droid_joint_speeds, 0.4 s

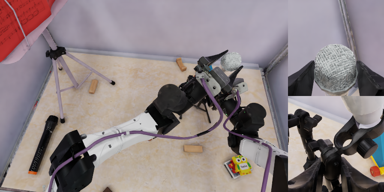R joints 0 103 45 61 -34 0, 482 -208 176, 82 57 4, 57 -82 1, 21. L joints -51 124 105 51 2 16, 417 -195 416, 52 -68 52, -67 -70 -24, 51. Camera 69 0 797, 49 5 -87, 11 -99 0

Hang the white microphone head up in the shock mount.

[0.00, -0.02, 0.01, -0.05, 0.00, -0.02, 0.97, 0.00, -0.01, 0.00, 0.00, 0.00, 0.00, 0.62]
